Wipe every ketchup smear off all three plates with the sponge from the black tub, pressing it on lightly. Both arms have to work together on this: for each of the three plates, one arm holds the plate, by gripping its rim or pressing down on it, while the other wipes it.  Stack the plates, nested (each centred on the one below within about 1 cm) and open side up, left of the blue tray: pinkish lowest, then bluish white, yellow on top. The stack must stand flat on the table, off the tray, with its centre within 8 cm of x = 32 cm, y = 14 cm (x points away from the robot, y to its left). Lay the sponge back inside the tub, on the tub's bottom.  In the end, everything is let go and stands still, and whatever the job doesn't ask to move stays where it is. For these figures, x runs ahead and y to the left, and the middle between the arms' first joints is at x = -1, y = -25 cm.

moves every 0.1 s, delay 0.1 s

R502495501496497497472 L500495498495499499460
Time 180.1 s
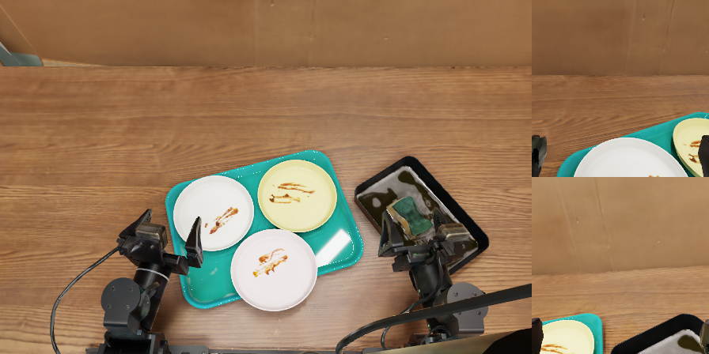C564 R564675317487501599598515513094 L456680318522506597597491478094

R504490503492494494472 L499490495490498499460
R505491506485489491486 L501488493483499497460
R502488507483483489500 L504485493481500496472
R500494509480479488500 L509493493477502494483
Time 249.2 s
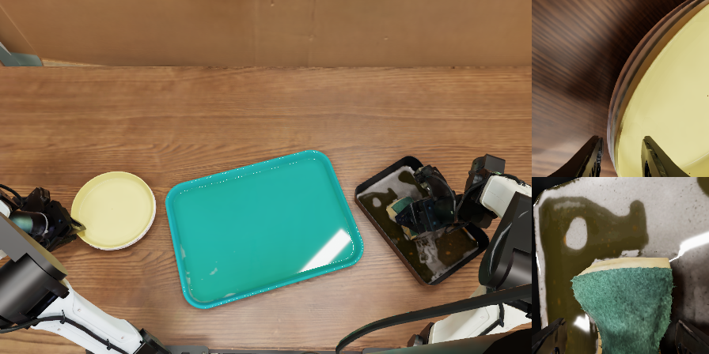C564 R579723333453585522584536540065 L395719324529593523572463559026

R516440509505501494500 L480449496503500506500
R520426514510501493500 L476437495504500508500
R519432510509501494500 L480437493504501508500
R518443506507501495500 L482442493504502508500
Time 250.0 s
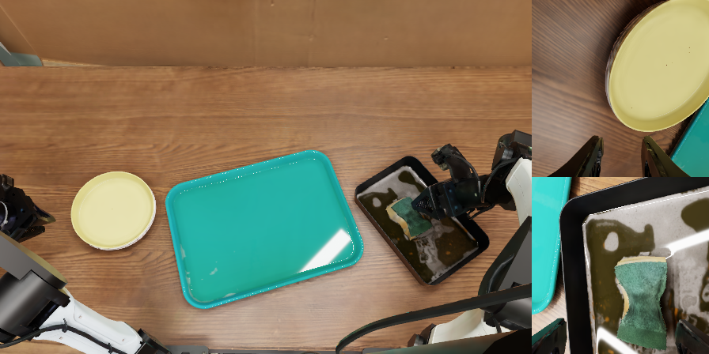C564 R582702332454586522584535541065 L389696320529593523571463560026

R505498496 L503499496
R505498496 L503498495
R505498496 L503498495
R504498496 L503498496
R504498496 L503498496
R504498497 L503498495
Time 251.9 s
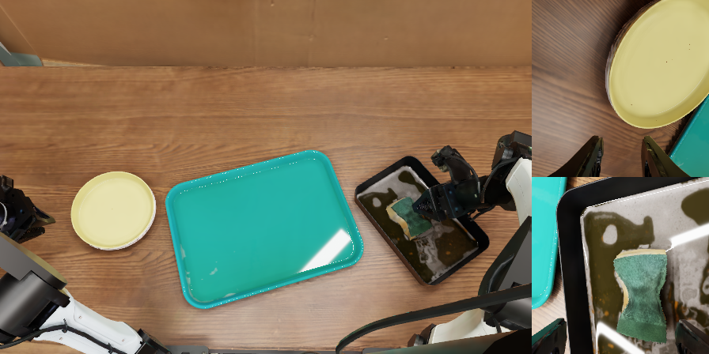C564 R582703331456587519585534540065 L389696320530593522571463560026

R501496501 L499496498
R501496501 L499496498
R501496501 L499496498
R501496501 L499497498
R501496501 L499497498
R501497501 L499497498
R501497501 L499498498
L499499498
L499499499
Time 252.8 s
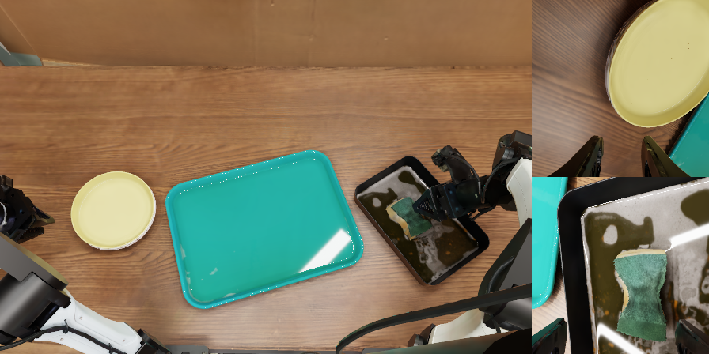C564 R583702331456588520585534540065 L389696319530593522571463560026

hold
L503506510499500501474
L508514522499500501474
L514526539499500501493
L520537551
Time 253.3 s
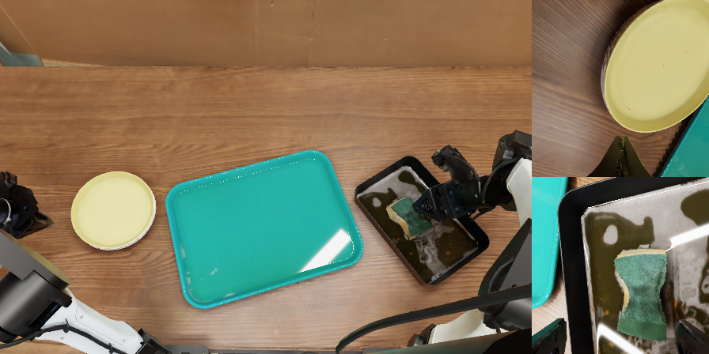C564 R582702331456588520585534540065 L391697323528593523573464558000

L521546549496497497500
L521550543494495496500
L513549527495495496500
L508547516495495497500
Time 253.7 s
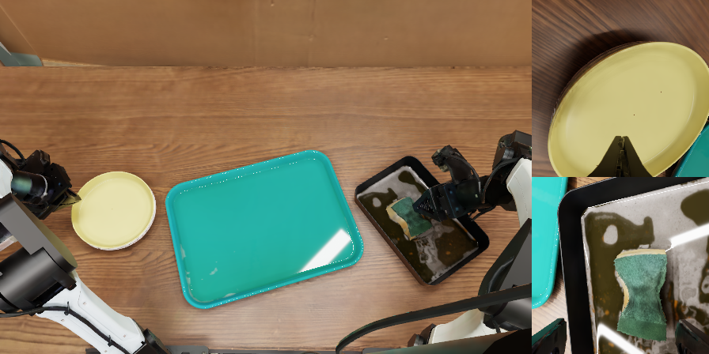C564 R583702331456588520585534540065 L397708340527593524575464555000

L503540504495496498500
L502533501495497498500
L502525500496498499500
L502521500497498499500
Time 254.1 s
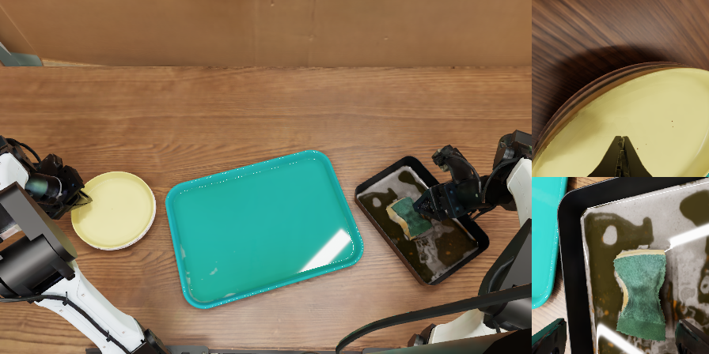C564 R583702331456588520585533540065 L398717342527593523573464558000

L502519499497499499500
L502519500497499499500
L502519500497499499500
L502520499497499499500
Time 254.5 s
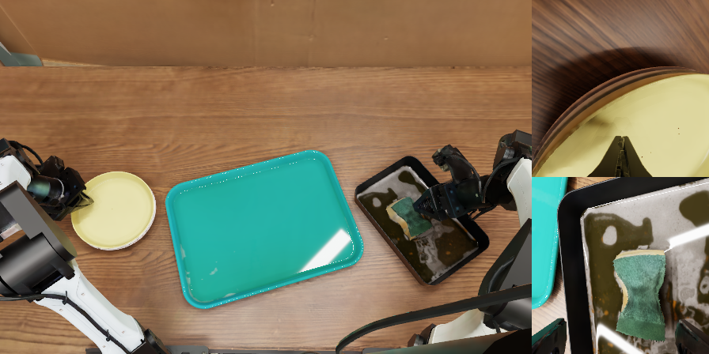C564 R583702331456588520585533540065 L398719342527593523573465559000

L503518500497499498500
L504515501497499498500
L503514501497499498500
L503513501497500498500
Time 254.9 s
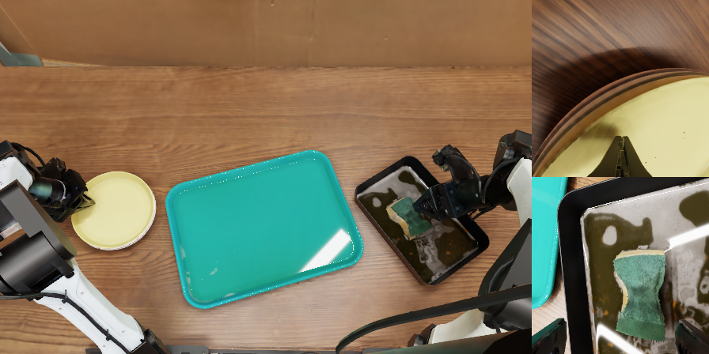C564 R583702331456588520585533540065 L399721342527593523573464559000

L503513501497500499500
L503512501
L502511501
L502511501
L498488506500499501500
L494464510502499502500
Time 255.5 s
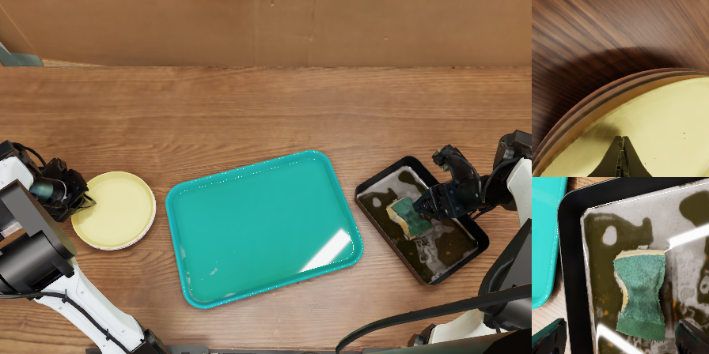C564 R583702331456588520585533540065 L399721342527593523573465559000

L486446497504499503500
L476433486507499506500
L473438469506500506500
L468449459506500506500
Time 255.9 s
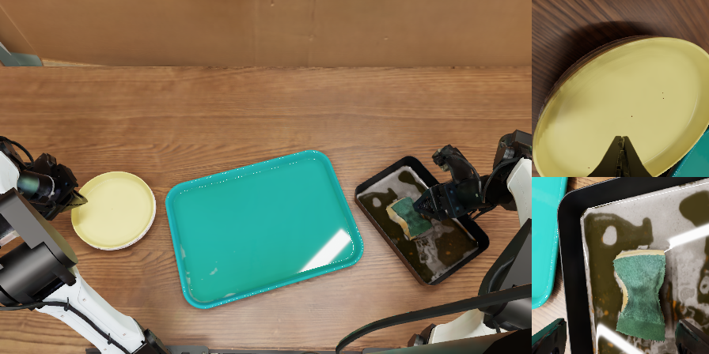C564 R583702331456588520585533540065 L398707337528594521572465560000

L472463460504501505500
L476470465503503505500
L480475475503503505526
L482478481503503506526
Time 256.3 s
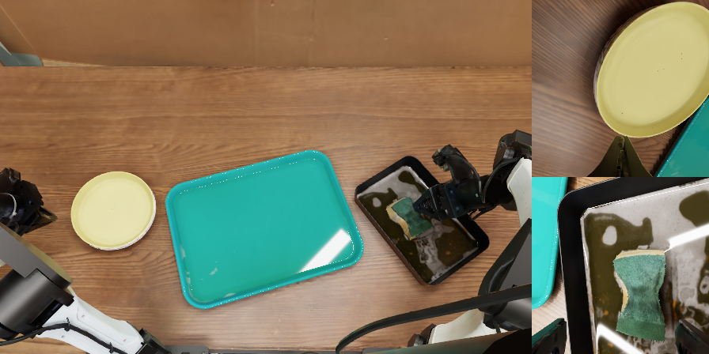C564 R583702331456588520585533540065 L391696323528593522571464561005

L491492490501503503516
L499505497500502499500
L500507500
L500507500
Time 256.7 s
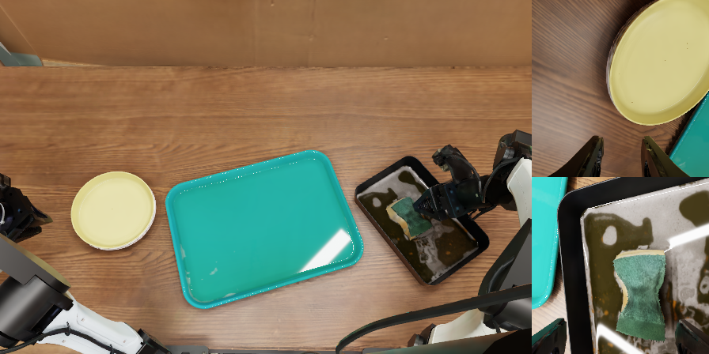C564 R583702331456588520585533540065 L389694319527594522572465559026

L500505500
L500505500
L500505501
L500505501
L500505501
L500505501
L500505501
L500505500
L500505500
L500505500
L500505500
L500504500
L500504500
L500504501
L500504501
L500504501
L500504501
L500504501
L500503500
hold
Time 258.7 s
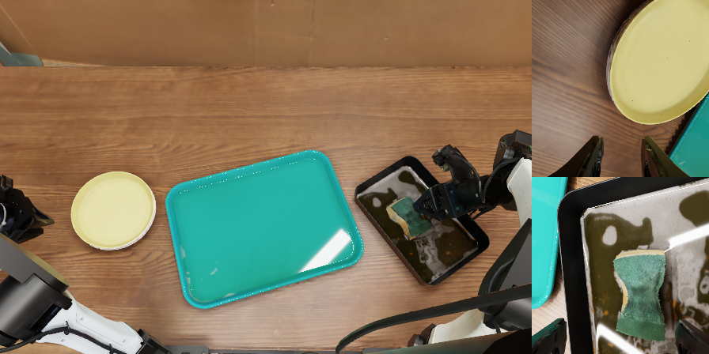C564 R583702331456588520585533540065 L390695319529593521572464559026

hold
hold
L503507511500500500474
L507515522500500499474
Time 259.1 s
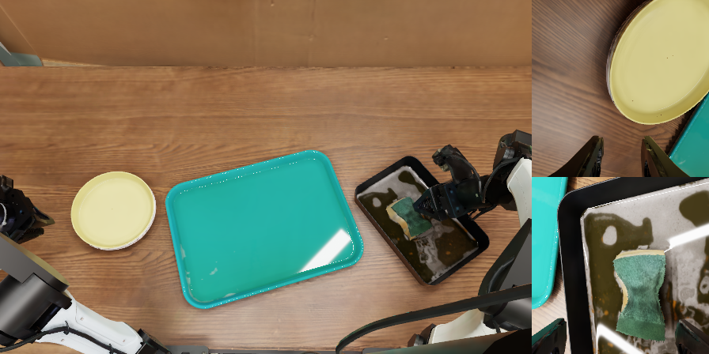C564 R583702331456588520585533540065 L390695319529593522572464559017

L512526538500499499493
L519532550
L518530557500497499500
L513525559501496500500
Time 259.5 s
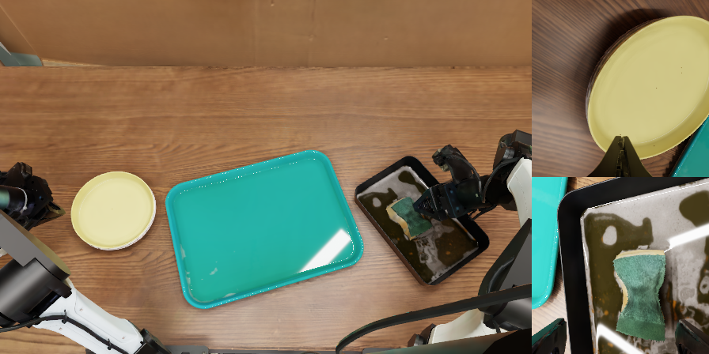C564 R583702331456588520585533540065 L393704331528593522574464556000

L511531539499495499500
L509537523498495499500
L506534508498495499500
L505531500497496498500
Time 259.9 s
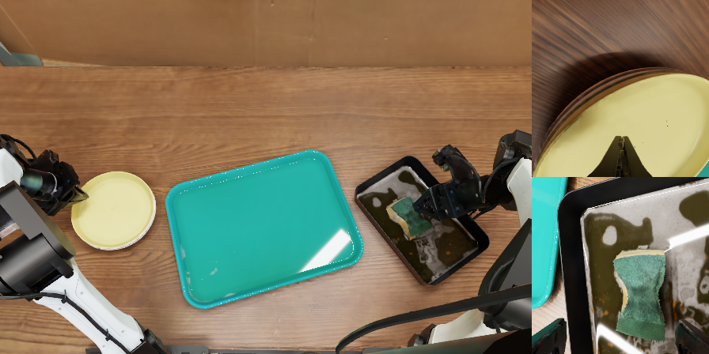C564 R583702331456588520585533540065 L397716343528593523573464557000

L503521500498498499500
L501513502
L501510502
L501511501
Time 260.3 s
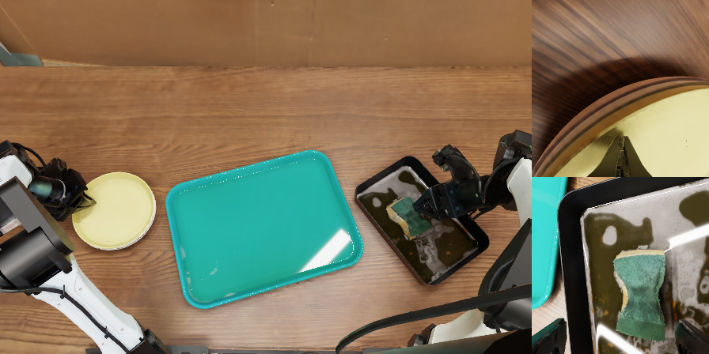C564 R583702331456588520585533540065 L398722343530593522572463559000

L502514499
L502516498497499501500
L503517497496499501500
L502517497496499501500
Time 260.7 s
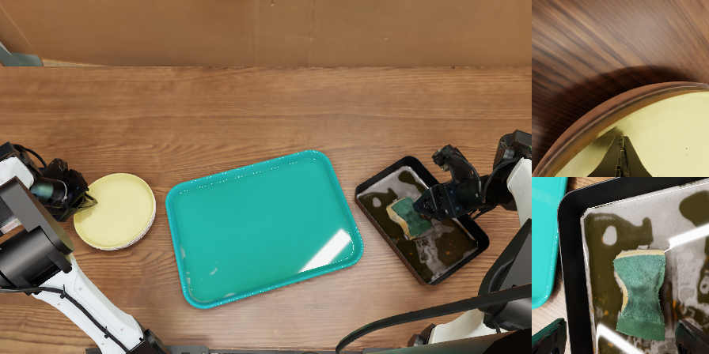C564 R583702331456588520585533540065 L398724344530592524572462558000

L503516496496499501500
L503514495496500502500
L504514495495500501500
L505513496496500501500
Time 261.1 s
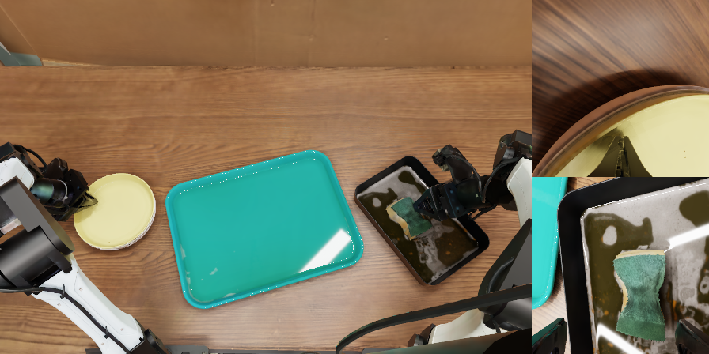C564 R583702331456588520585533540065 L399724344530592525571461558000

L504513496496500501500
L504513496495500501500
L504513496495500501500
L504513496495500501500
L504513496495500501500
L504513496495500501500
L504513496495500501500
L504513496495500501500
L499490501498500503500
L494467506500500505500
L489445499501500505526
L480425496504500508526
L477428475505500508516
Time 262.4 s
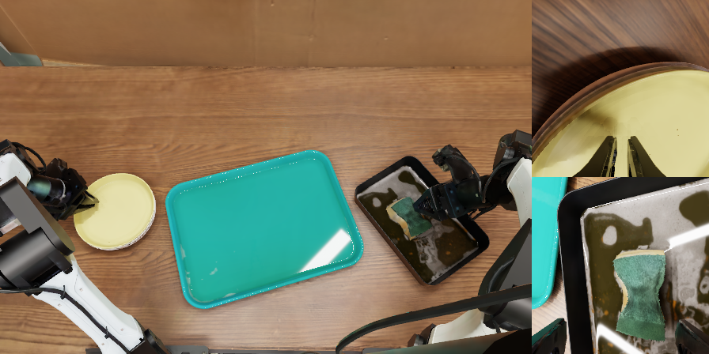C564 R583702331456588520585533540065 L400718341533592519570462560018

L475440455504500507500
L474453447503500507500
L476461450502501507500
L478465462503503509500
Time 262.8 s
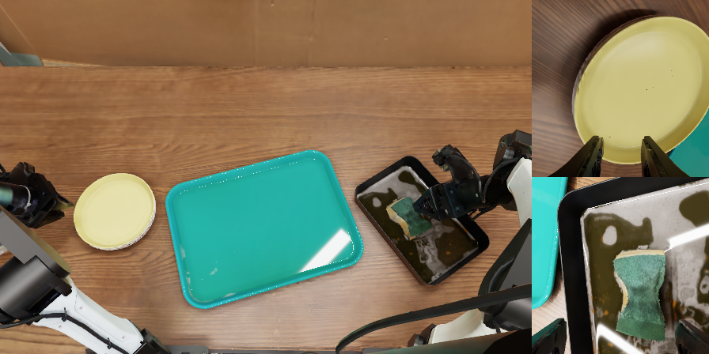C564 R583702331456588520585533540065 L394701328531592522569462562026

L477465470503503510500
L487480484502503507500
L496493494501503504500
L499496499500502503500
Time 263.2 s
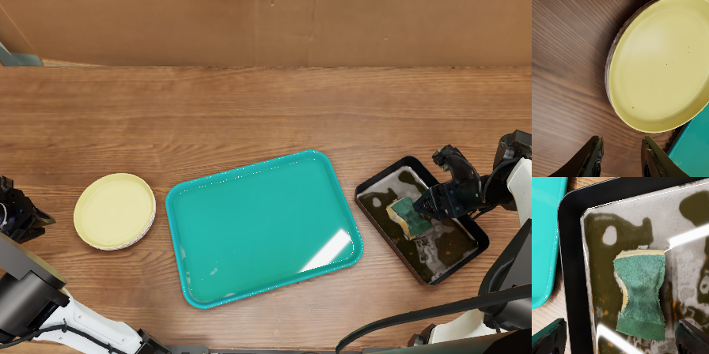C564 R583702331456588520585533540065 L389696319531593522570463561026

L500496498
L499495498
L499495498
L499495498
L499496498
L499495498
L499495498
L498495498
L498495499
L498495499
L498495498
L498495498
L498495499
L499495499
L498495498
L498495498
L498495498
L499495499
L499495499
L498495498
L498495498
L498495498
L498495499
L498495499
L498495499
L498495498
L498495498
L498495499
L498495499
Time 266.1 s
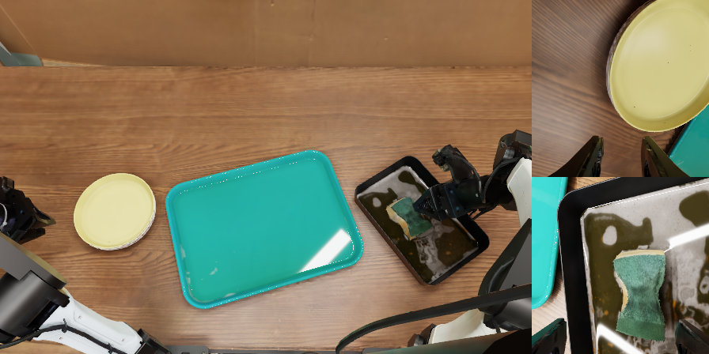C564 R583702331456588520585533540065 L390696319531593521571463560026

L498495499
L498495499
L499495499
L499495499
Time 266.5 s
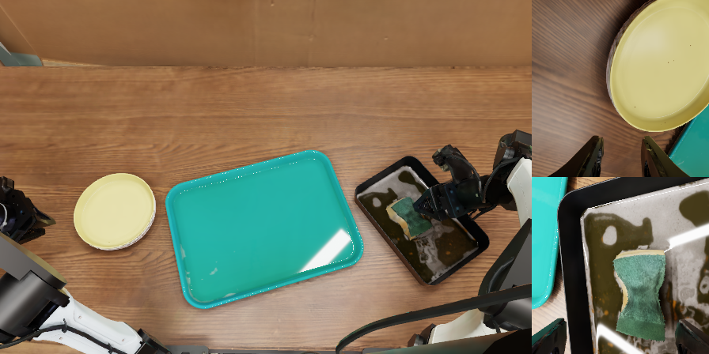C564 R583702331456588520585533540065 L389696319530593521571463560026

L499495499
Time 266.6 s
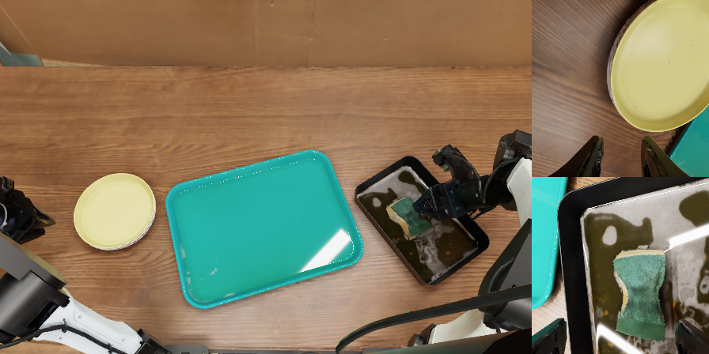C564 R583702331456588520585533540065 L389696319530593521571463560026

done
